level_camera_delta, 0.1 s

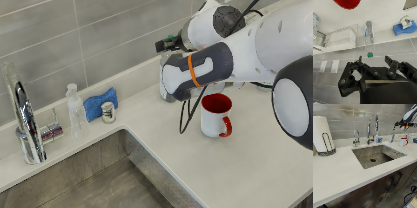R 57 627 924, -24 64 73, -95 0 -32, 87. Camera 872, 0 68 74, 100 0 0

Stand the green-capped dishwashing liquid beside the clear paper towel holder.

R503501489499499499501
